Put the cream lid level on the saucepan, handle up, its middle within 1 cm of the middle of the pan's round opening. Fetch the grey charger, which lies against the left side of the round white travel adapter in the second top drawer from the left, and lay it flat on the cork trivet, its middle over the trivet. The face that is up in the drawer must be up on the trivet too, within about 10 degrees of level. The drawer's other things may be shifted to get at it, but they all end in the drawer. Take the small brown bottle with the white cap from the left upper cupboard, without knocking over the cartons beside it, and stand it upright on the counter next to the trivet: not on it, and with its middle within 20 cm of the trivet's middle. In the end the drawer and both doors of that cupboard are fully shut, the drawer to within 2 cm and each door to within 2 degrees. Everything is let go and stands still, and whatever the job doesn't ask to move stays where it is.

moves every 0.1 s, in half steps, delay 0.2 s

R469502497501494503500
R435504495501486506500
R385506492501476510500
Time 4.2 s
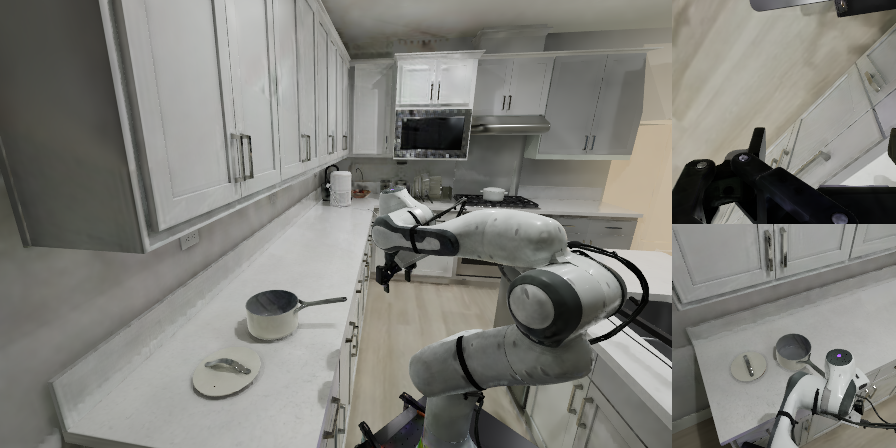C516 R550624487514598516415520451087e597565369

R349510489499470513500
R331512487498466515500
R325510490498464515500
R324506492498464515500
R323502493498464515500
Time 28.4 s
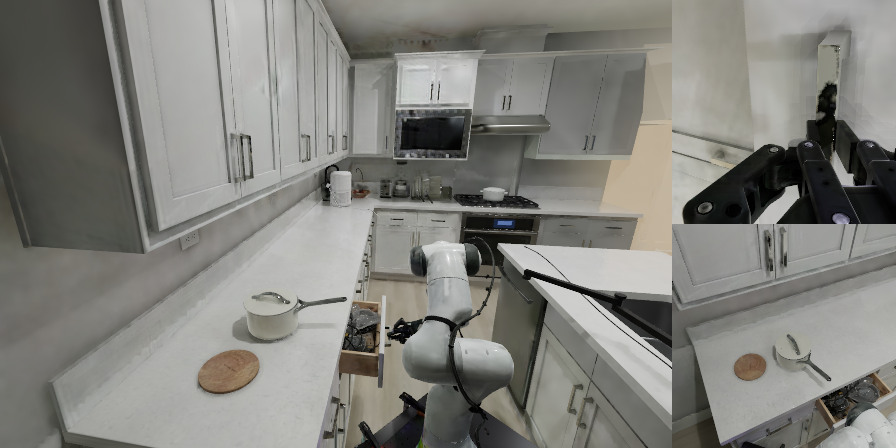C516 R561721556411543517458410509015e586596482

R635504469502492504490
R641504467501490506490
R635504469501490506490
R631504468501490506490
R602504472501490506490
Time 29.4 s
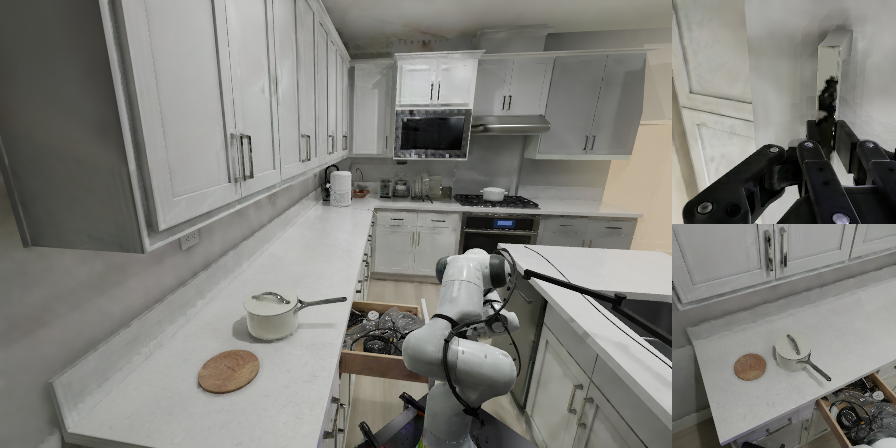C516 R607721549413544520457410510015e606604478

R484504492499488506490
R484504492499488506490
R484504492500488504490
R484504492500490504490
R485504493500490504490
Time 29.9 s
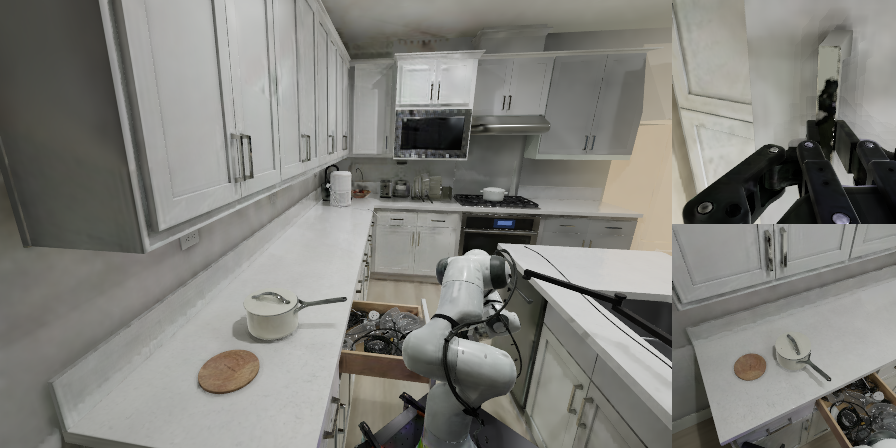C516 R607721549412544520457410509015e607605478

R485504493500490504490
R485504493500490504490
R485504493500490504490
R485504493498490503490
R485504493498492503490
R486504492498492503490
R486504492498492503490
R486504492498492503490
R486504492498492503529
R486504492498492503529
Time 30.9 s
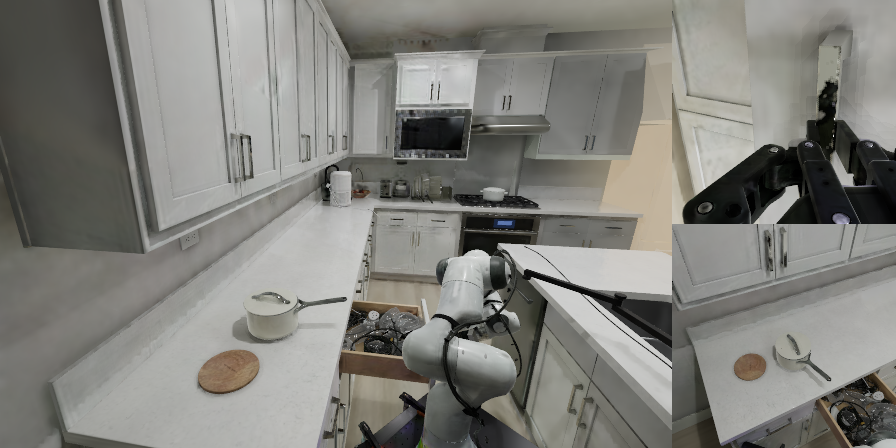C516 R607721549412543519458410509015e607605478

R485504493499492502528
R492496509503496502519
R499486521506498501510
R502482523507500500500
R502484520506500501500
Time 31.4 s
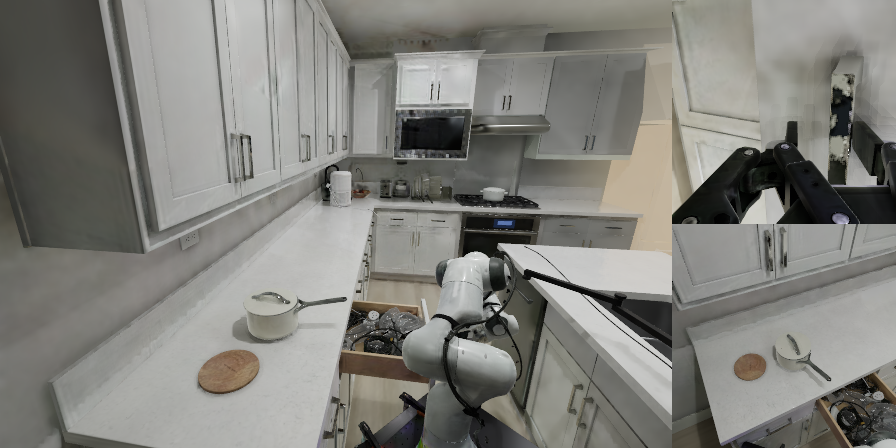C516 R605723545411543514458410510043e607607479

R500490512
R500494507
hold
hold
hold
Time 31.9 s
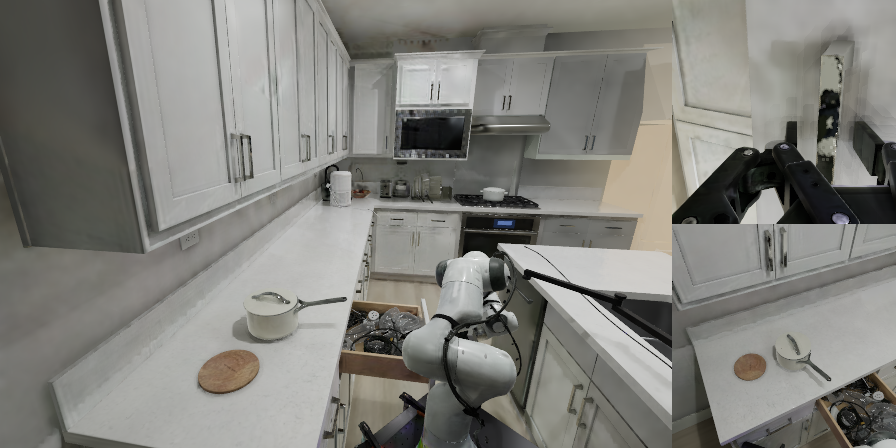C516 R606721547411543514458410507044e607607479

R527484498502502501500
R554470493
R560434495502486478500
R558404494503470457500
R533378500503456438500
R507362507503448427500
R485372512506444422500
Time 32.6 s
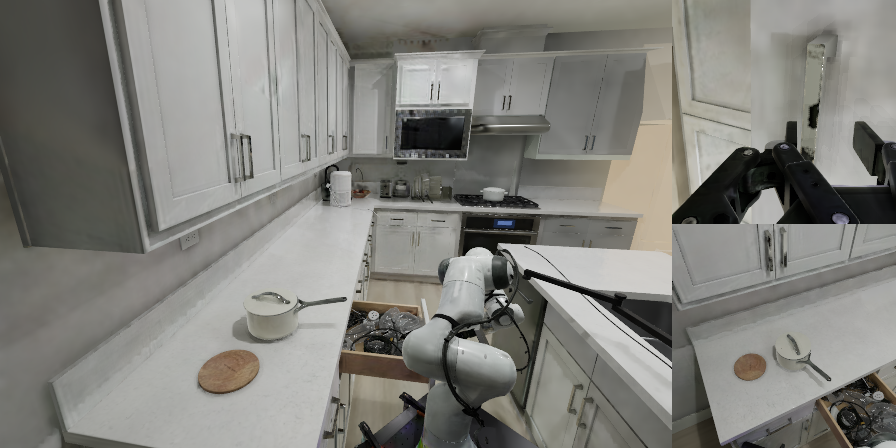C516 R613714547413549509451413502044e607602477

R470386510510442424500
R454414506515438434500
R446438504519434443500
R435468506525428457500
R428488509528422466500
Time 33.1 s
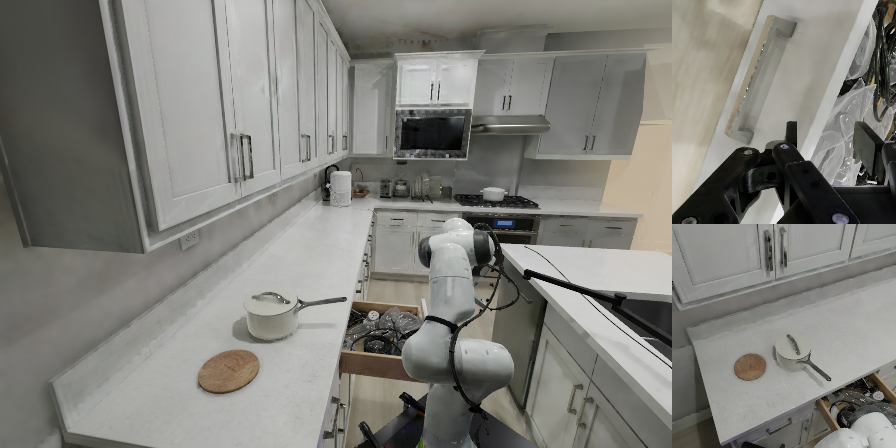C516 R608690554443581486424442471044e588583473

R419506513529416476500
R411514518529414483500
R405516523530412486500
R406516526530412486500
R405514528532410487500
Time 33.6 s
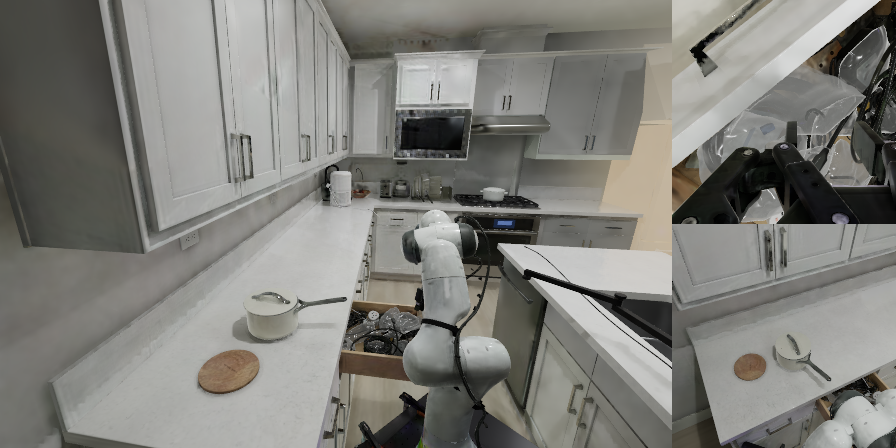C516 R589689559468592478442462428044e575578471

R404512530531410489500
R403510531531410489500
R404510532531410489500
R403510534531410489500
R405512535531410489500
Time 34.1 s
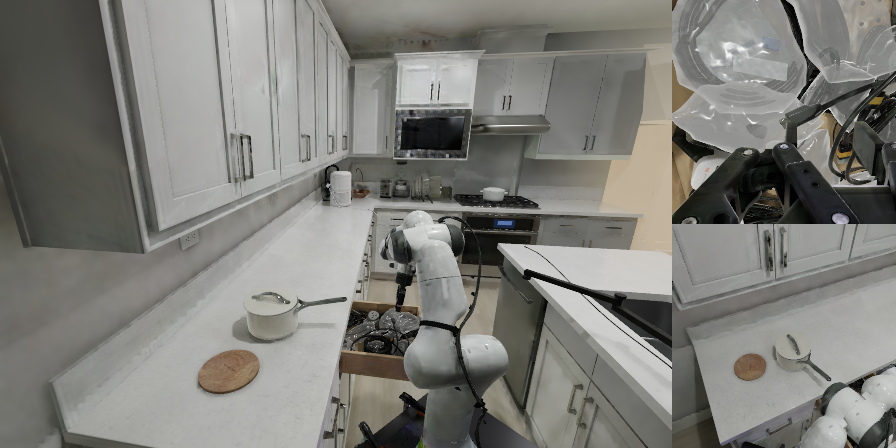C516 R567693567485597482489480403044e566578471

R410512536528412489500
R414514536528416489500
R436512531522432490500
R454512525520446491500
R481510516514464492500
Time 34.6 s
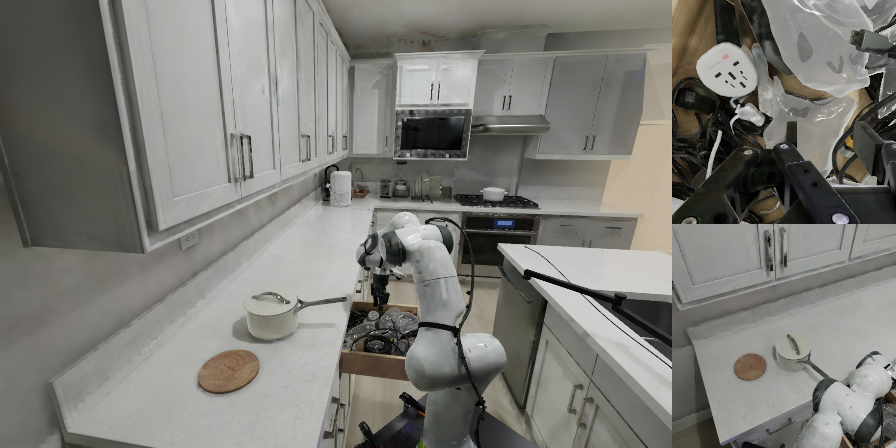C516 R546695573496600493540495408044e559578470

R500508512509478494500
R509504508506486494500
R510504506505490496500
R510502506505492496500
R510502506505494496500
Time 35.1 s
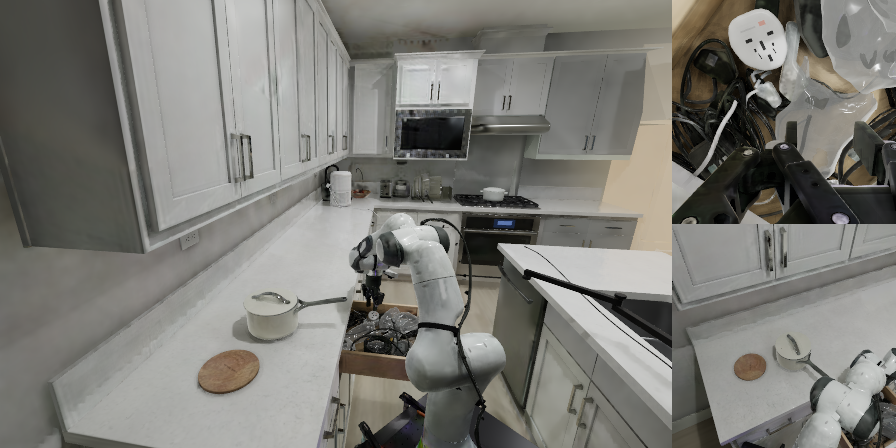C516 R541696575498600497554499416044e557579470

R508502505505496496500
R506502501
R506502499
hold
hold
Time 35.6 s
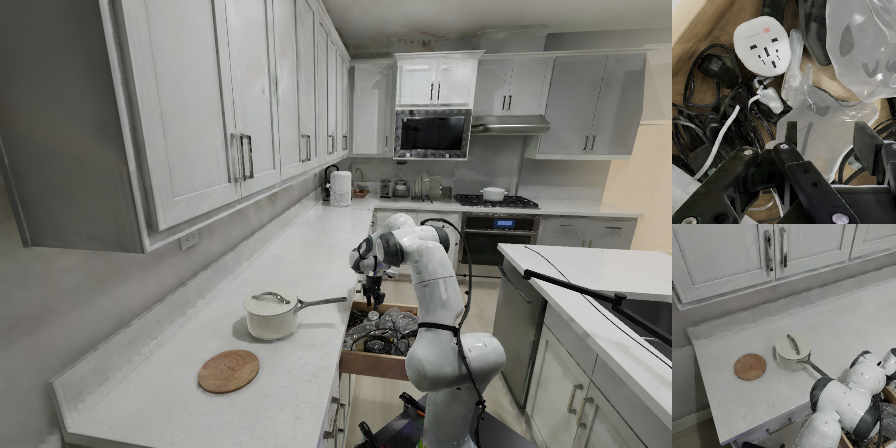C516 R542696576500600500556500417044e556579470

R498496499
R497496498
R498496499
hold
hold
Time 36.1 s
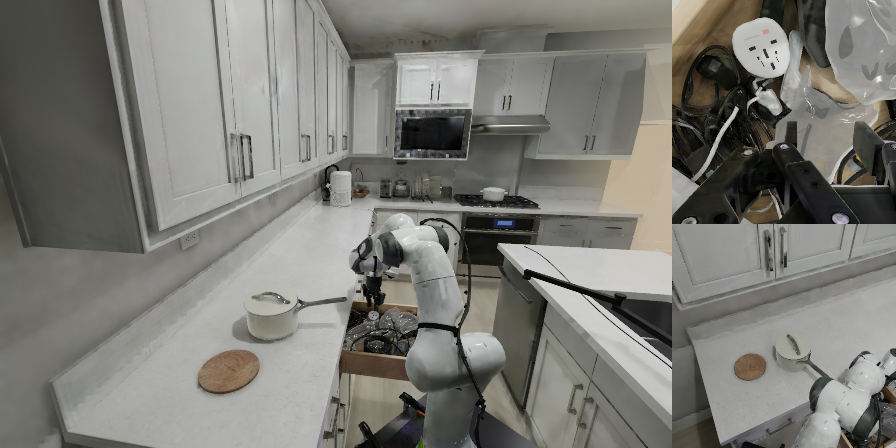C516 R542697576501600500557500418044e556579470

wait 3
R496526507499508502500
R494554517499514502500
R491580525499520502500
R490600531499520502500
R490594531501516503500
R488582530501512503500
R489564526500508504500
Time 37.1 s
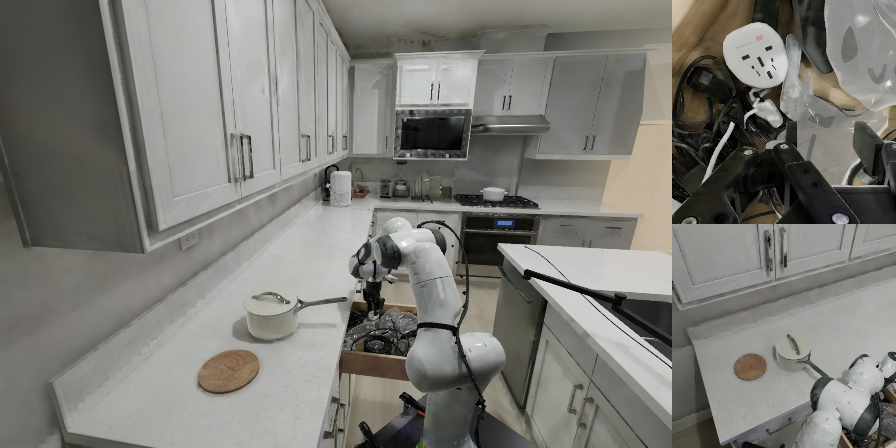C516 R543705577502600500552499414044e555582473

R488552523500506504500
R489546521500506504500
R487546520501506506500
R488548519501506506500
R488550519500506507500
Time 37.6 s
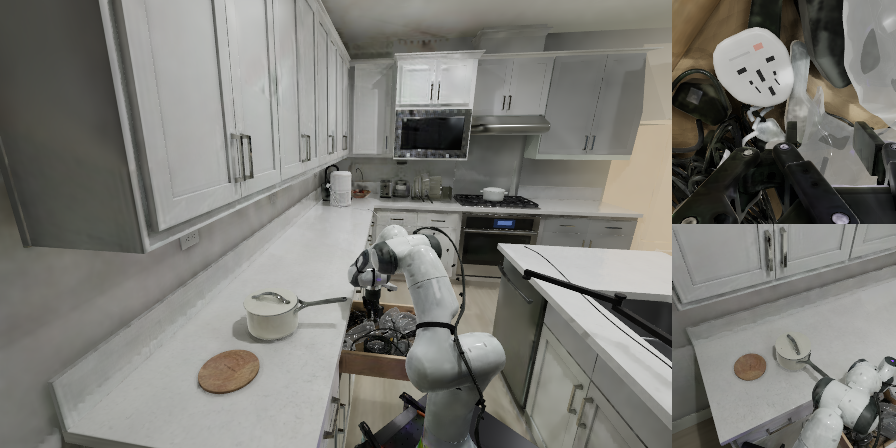C516 R543714578503600500550498413044e554588476

R488552516499506506500
R488552519499506506500
R488542519499506506500
R489534517499506506500
R490534513499506506500
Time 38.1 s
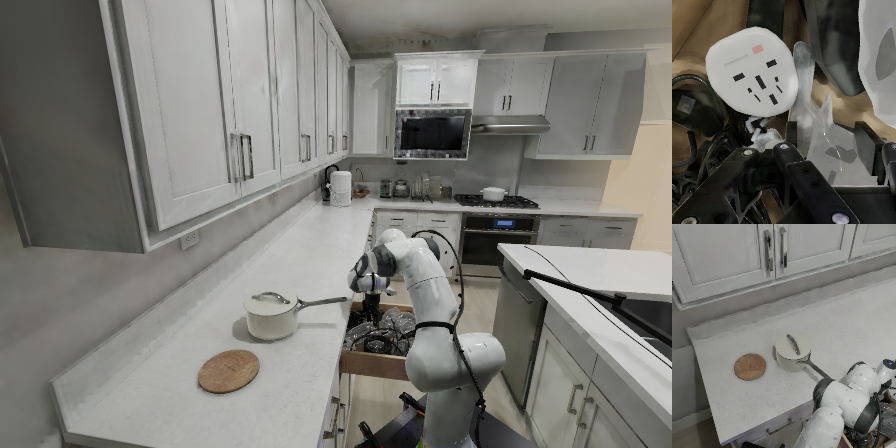C516 R542719578503600500550499413044e553591478

R491534511499506506500
R492534509499506506500
R492534509499506506500
R495532508498504503500
R496532502
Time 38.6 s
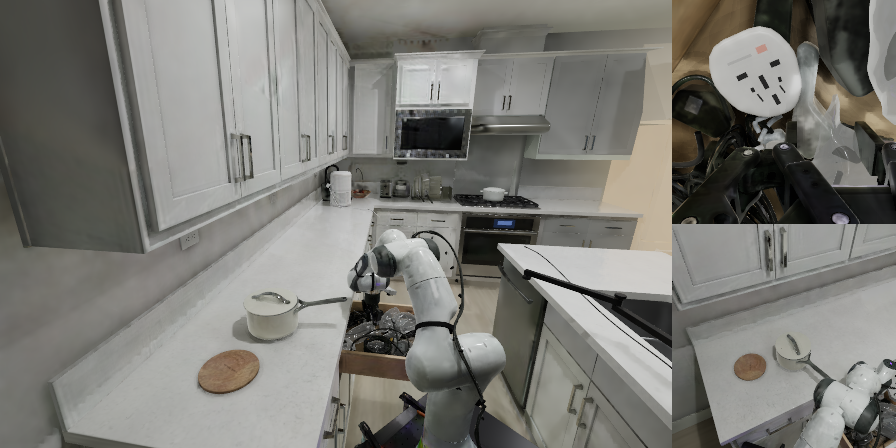C516 R542720579501600501549500413044e553592479

R500530496
R502524489
R500520488
R500520488
R500520488
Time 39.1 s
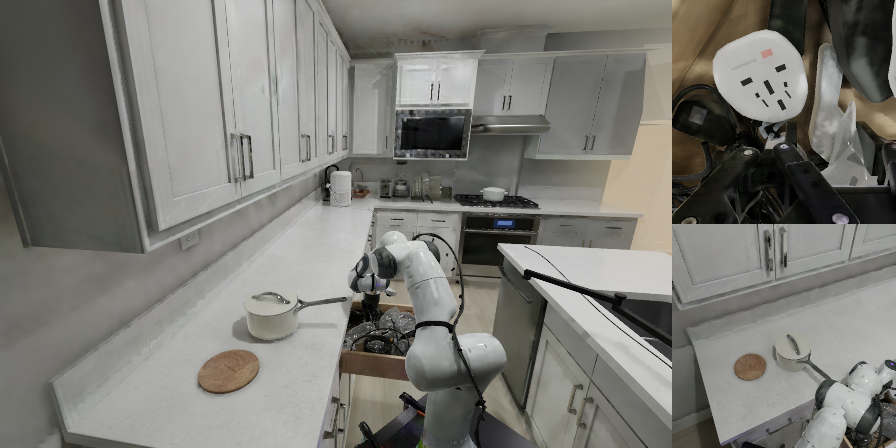C516 R541721582500600501548501412044e554594480

R500520488
R500520488
R500520488
R500520488
R500520488
R500520488
R500520488
R500520488496500500460
R500520488496500500460
R502522485496500500460
R505524480495500497468
R505524480495500497468
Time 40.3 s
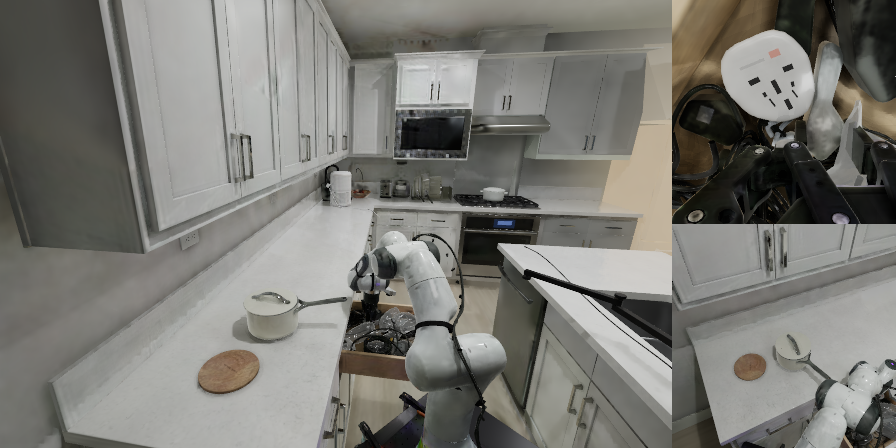C516 R541721583499600502547502412031e554595480

R505524480495498497468
R505524480
R505522480
R505524480
R505524480
R505498480
R505474480
R508436479
R511396479495498497490
R515366479
R520342479
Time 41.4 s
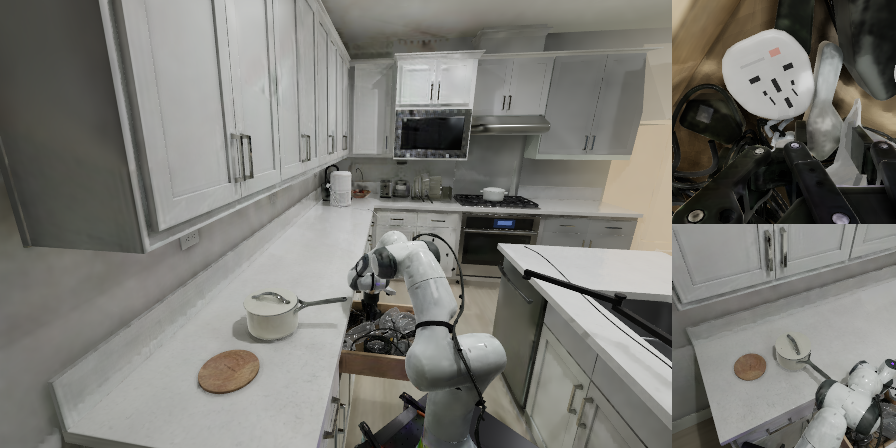C516 R540719582499600502547502412031e555594480

R520350479
R521370478
R519408474
R517438473
R515456472
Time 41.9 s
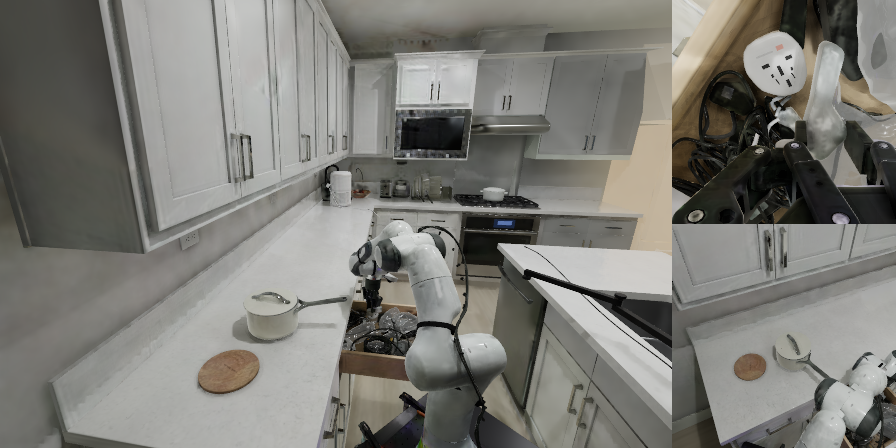C516 R541702583498600501548502412031e556586476

R514460473
R513458475
R512456477
R510456480
R507460485
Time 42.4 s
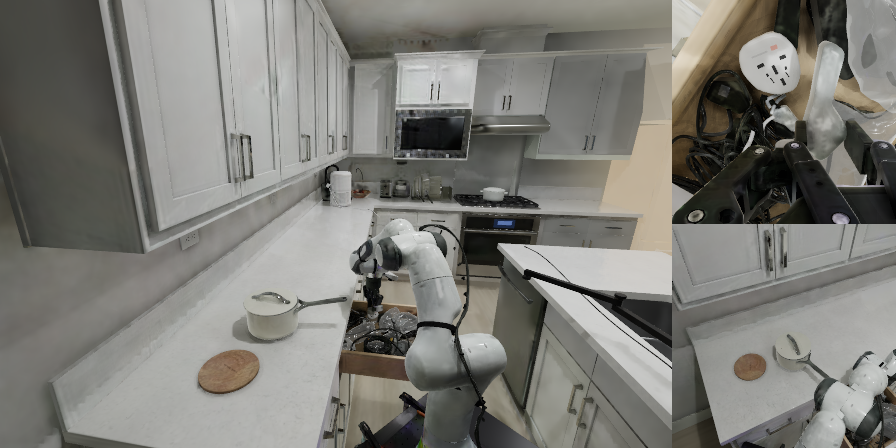C516 R542701582499600500548500412031e557585475

R503468492
R498482496
R497494501
R498504503
R500508504
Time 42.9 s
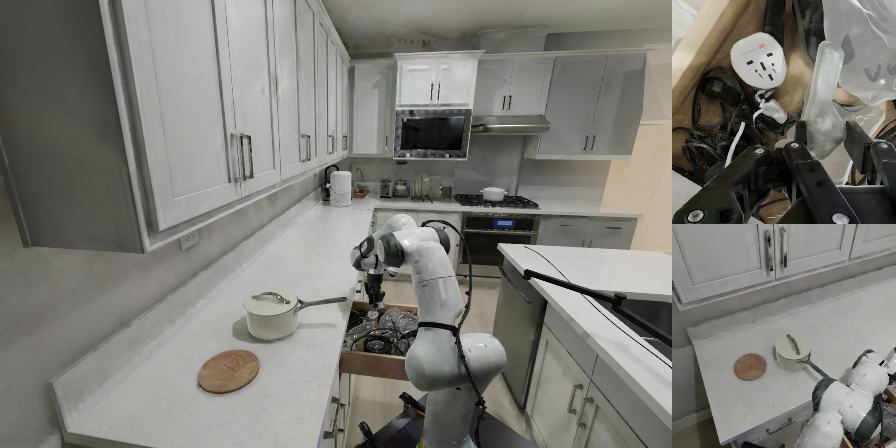C516 R543695579500600500548500412031e558580472

R500508507
R499506509
R499504509
R499504509
R499504509
R499504509
R499504509
R498504511
R498502511
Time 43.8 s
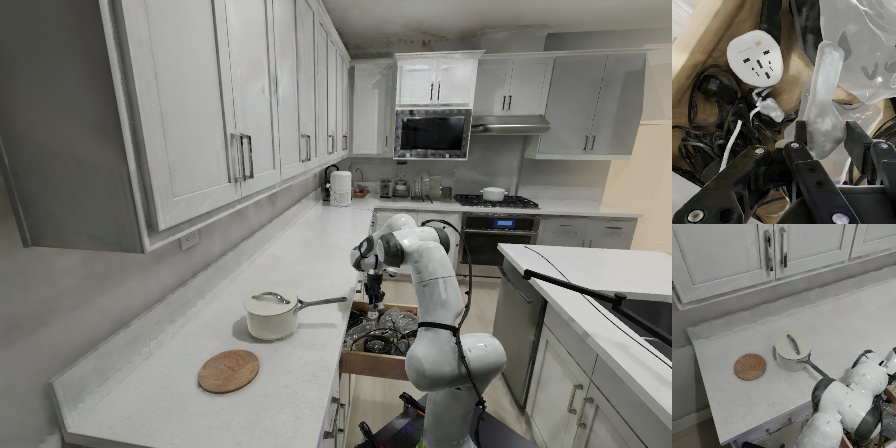C516 R543695579500600499548499412031e557580471

R499500509
R500500504
hold
hold
hold
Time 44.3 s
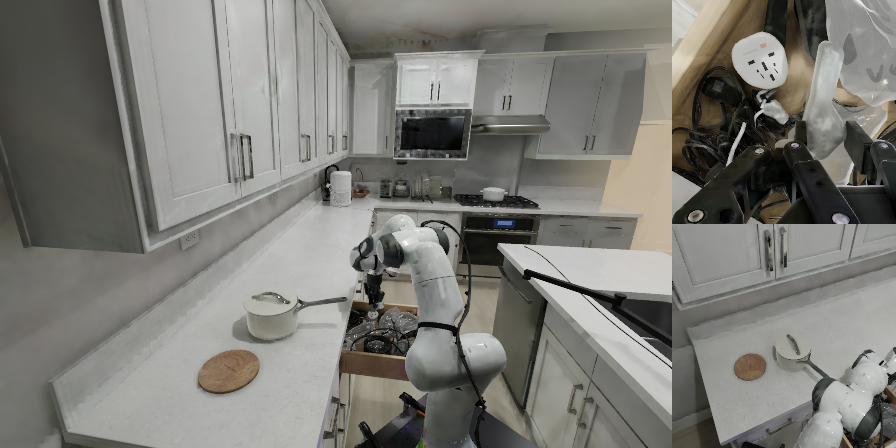C516 R543696580500600500548500412031e557581472

hold
R493466493
R485434483
R471380470
R461334450
R455304436
R453294428
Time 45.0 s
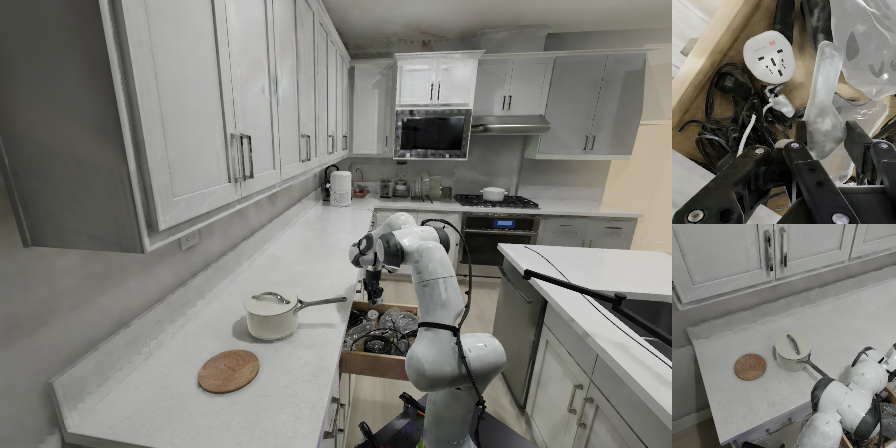C516 R541688581501600502548501412031e557578469

R449302416494502501490
R446316410494504501490
R432338394494506501490
R420356382496510500490
R406386364496514500490
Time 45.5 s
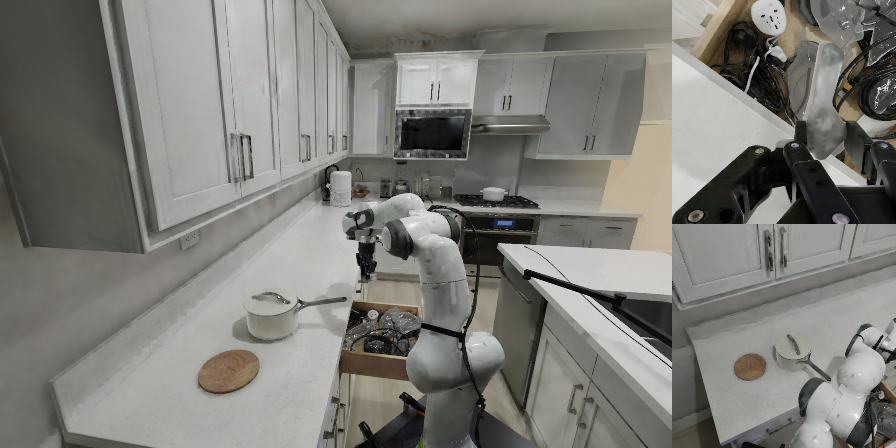C516 R531652572500600502546502411031e558566456

R398412347496516500490
R394446330496520500490
R395470321497522498490
R398490316497524498490
R401500315497524498490
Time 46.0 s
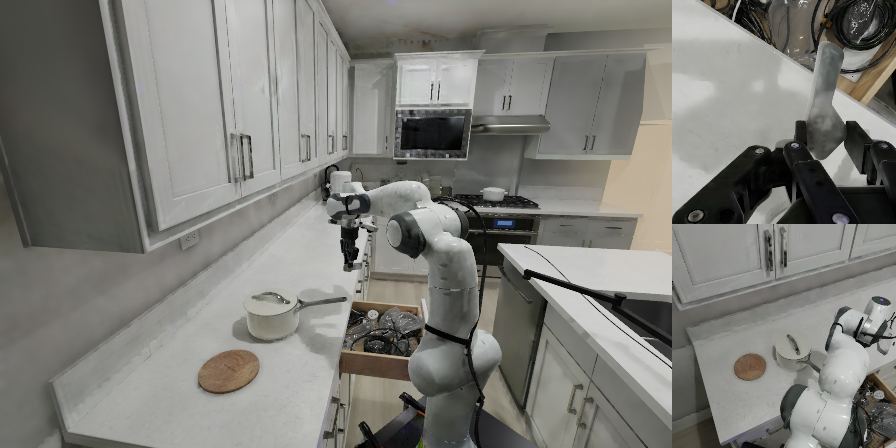C516 R509632551499600501537502407031e558557441

R401504318498524499490
R402506324501524498490
R404506329503526499490
R404506332503526499490
R405504335503526499490
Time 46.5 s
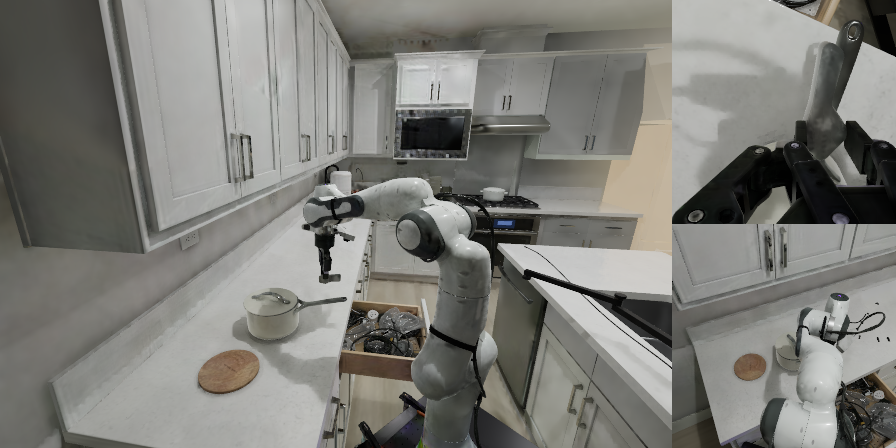C516 R485631520500600499521499402031e559553428

R404504336503526499490
R403504338502526501490
R402504340502526501490
R401506342502526501490
R400506343502526501490
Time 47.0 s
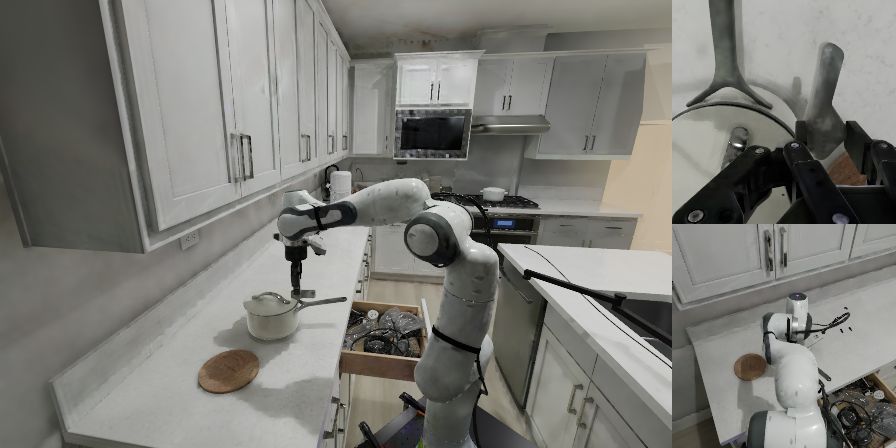C516 R463631491500600499504499400031e559552420

R393522353500524500490
R389538365500524500490
R387578401499518497490
R387610432499512497490
R391634463499506497490
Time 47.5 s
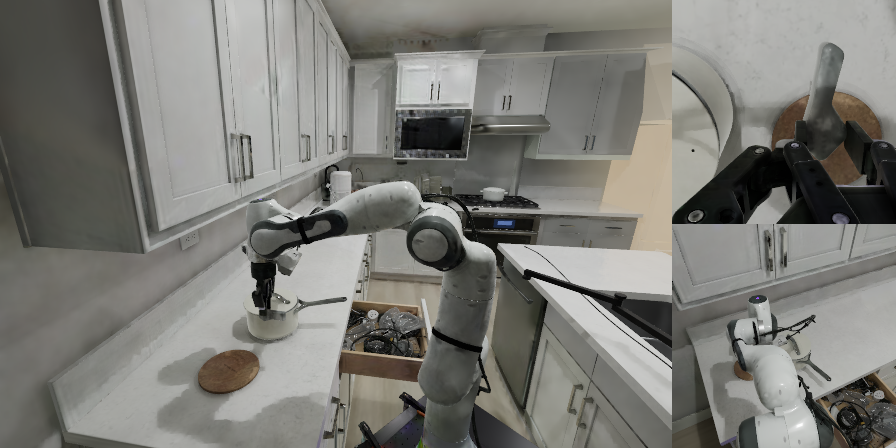C516 R442634462499600500487500401031e554553418

R396646482
R400626494
R403602501
R407574506
R413554507
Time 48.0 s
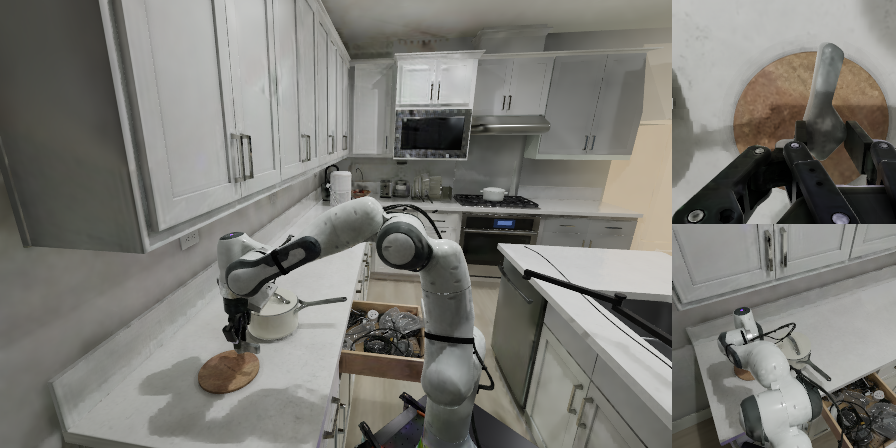C516 R423658455500600501483501401031e537560426

R436544505
R458542502
R478540501
R489536498
R495522497
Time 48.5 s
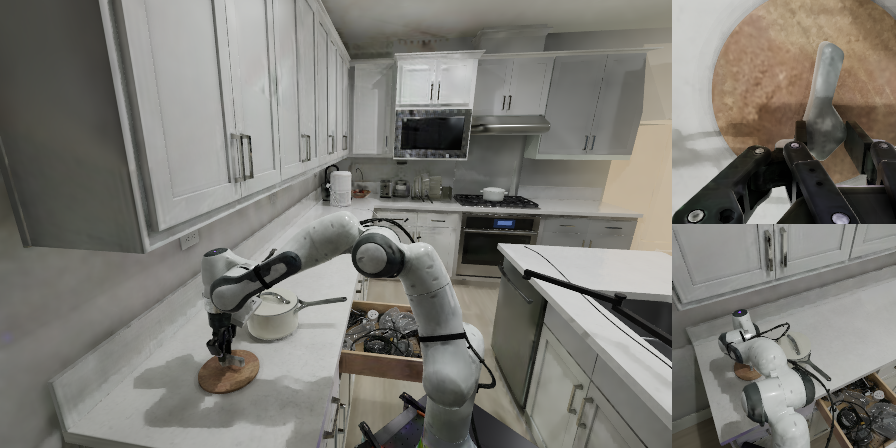C516 R411669456500600500483500401031e525569433

R498510496
hold
hold
hold
hold
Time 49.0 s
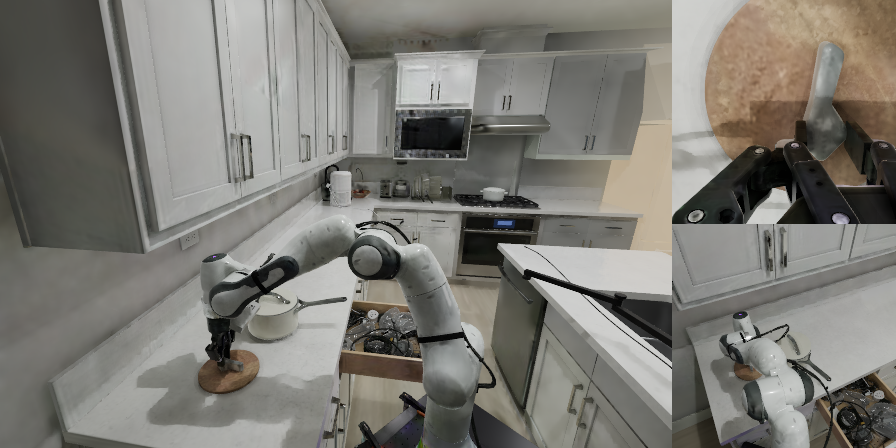C516 R410673457500600500483500401031e523571434

hold
hold
hold
hold
R501500498498500499518
R501500498498500499518
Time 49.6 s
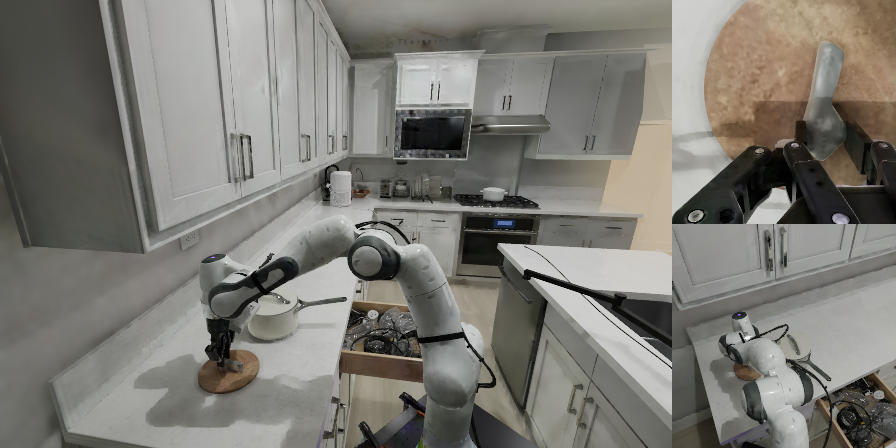C516 R410673456500600500484500401031e523571433

R501500498498500499518
R501500498498500499512
hold
hold
hold
